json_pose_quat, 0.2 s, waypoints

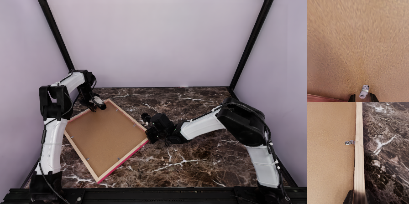R 313 51 25, 56 56 -62, 71 -71 0, 14. L 490 399 28, -1 0 -100, -89 45 1, 16. Camera -177 16 671, 75 1 -66, 0 -100 -1
{"right": {"position": [0.313, 0.051, 0.025], "rotation": [0.167, -0.831, -0.345, -0.404], "gripper": 0.014}, "left": {"position": [0.490, 0.399, 0.028], "rotation": [0.007, 0.523, -0.852, -0.003], "gripper": 0.016}}

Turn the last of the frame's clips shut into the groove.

{"right": {"position": [0.314, 0.051, 0.025], "rotation": [0.166, -0.831, -0.345, -0.404], "gripper": 0.000}, "left": {"position": [0.489, 0.399, 0.020], "rotation": [0.015, 0.523, -0.852, -0.008], "gripper": 0.017}}
